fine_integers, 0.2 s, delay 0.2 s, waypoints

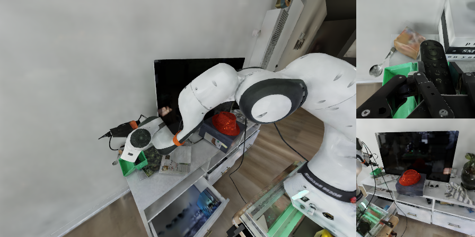R 588 -597 644, 10 -71 -70, -99 -17 3, 39. Camera 579 -36 1157, -40 -75 -53, -89 45 4
58798,-59709,64407,19191,-15948,7736,3862

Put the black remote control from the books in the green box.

58192,-57427,63559,19400,-16405,6909,0
